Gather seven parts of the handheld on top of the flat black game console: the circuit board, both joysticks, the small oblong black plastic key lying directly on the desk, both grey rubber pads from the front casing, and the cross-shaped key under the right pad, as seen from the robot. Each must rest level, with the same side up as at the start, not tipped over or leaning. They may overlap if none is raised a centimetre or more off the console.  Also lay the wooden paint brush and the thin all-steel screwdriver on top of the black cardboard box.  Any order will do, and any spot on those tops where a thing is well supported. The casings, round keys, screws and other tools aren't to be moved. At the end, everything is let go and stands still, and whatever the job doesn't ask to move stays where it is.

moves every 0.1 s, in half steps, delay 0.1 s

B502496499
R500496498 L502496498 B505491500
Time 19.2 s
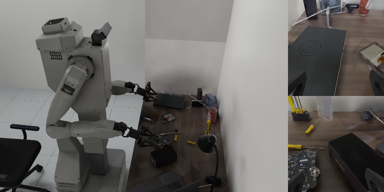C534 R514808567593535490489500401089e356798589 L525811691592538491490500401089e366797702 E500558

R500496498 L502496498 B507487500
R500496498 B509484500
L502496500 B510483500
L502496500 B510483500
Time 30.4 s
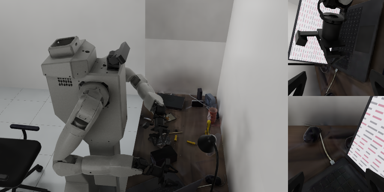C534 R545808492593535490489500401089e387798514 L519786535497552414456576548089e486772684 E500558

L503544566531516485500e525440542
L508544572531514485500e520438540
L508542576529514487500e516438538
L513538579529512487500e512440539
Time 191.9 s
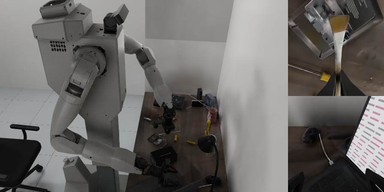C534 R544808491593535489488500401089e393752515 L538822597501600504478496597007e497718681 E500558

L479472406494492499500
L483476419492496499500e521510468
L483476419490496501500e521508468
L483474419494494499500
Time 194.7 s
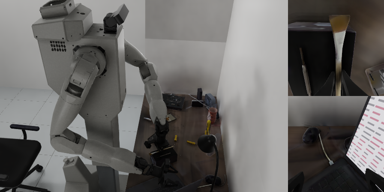C534 R544808491593535489488500401089e393752515 L523821556500600505460495591013e502732653 E500558

L502494482494502497500
L502492482494502497500
L502492482494500499500
L501492488
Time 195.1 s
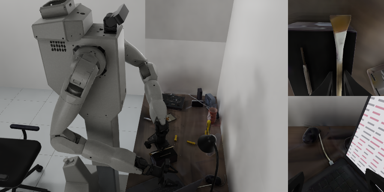C534 R544808491593535489488500401089e393752515 L524821555500600504460497591016e502732653 E500558

L499492488
L499494492
L499496494
L500496498
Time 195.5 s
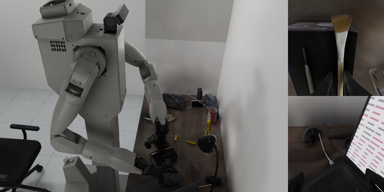C534 R544808491593535489488500401089e393752515 L524821554501600503460498592016e502733653 E500558

hold
hold
hold
hold
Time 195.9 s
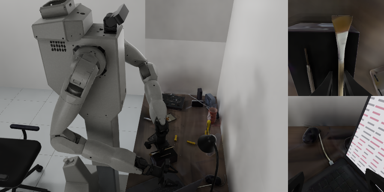C534 R544808491593535489488500401089e393752515 L524821554501600502460498592016e502733653 E500558

L502474504
L507450507
L497428506
L493422513
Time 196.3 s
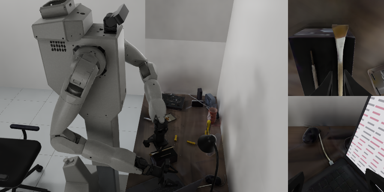C534 R544808491593535489488500401089e393752515 L521816552499600501461499592016e502732654 E500558

L470436515
L450454518
L442466521
L434474523
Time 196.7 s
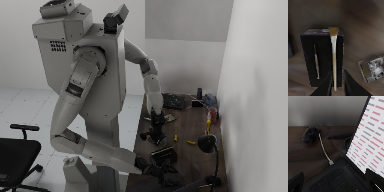C534 R544808491593535489488500401089e393752515 L516803554501600501460500592016e503729659 E500558

L434472523
L438472521
L436472521
L436472521
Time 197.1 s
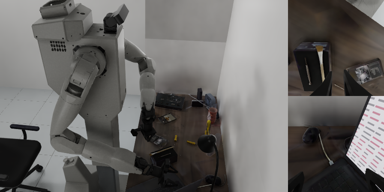C534 R544808491593535489488500401089e393752515 L502798557501600501460499592016e500729664 E500558

L436470521
L438470521
L444472518
L452478517
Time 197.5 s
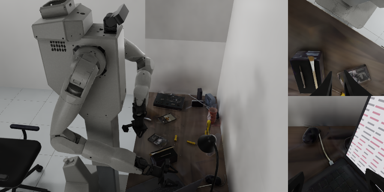C534 R544808491593535489488500401089e393752515 L488792560501600501460499592016e497729667 E500558

L461482514
L479488512
Re500498500 L495494507e506492503
Re500498500 L503498506e520484500
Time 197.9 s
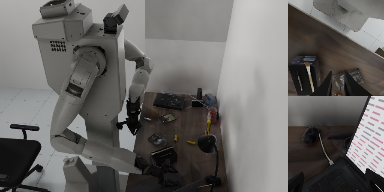C534 R544808491593535489488500401089e393752515 L482790562500600501461499592016e496729668 E500558

L505500506
L507498505
L504498504
L498500504
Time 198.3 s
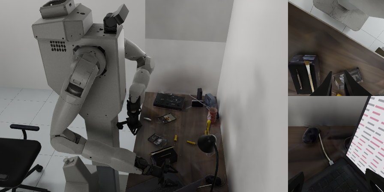C534 R544808491593535489488500401089e393752515 L483790562501600501460499592016e498728668 E500558

hold
hold
hold
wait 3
L502510514500500500540
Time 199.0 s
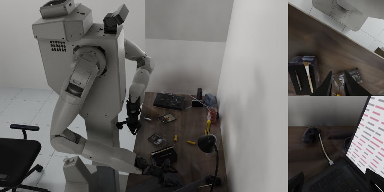C534 R544808491593535489488500401089e393752515 L482790562500600502460499592016e498727669 E500558

L503520528500500500540
L507534545502500500529
L504540554502500500510e449496550
L500526538e450506536
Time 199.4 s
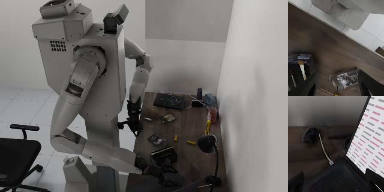C534 R544808491593535489488500401089e393752515 L484794567501600501461499592057e495726673 E500558

L494526533
L491526531
L505522530
L505516526e468500522
